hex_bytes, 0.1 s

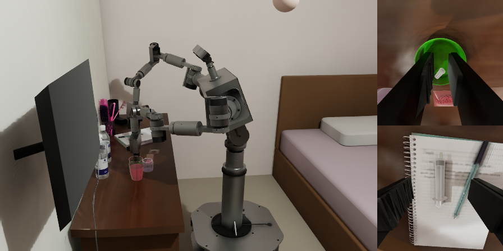R -354 753 2005, -11 99 -9, -63 0 78, 71. L -293 834 1701, 1 100 1, 0 -1 100, 18. Base. Camera 848, 0 34 94, 100 0 0

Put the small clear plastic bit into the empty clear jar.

8008008008008008000007F88017FE800800800BF3800800800
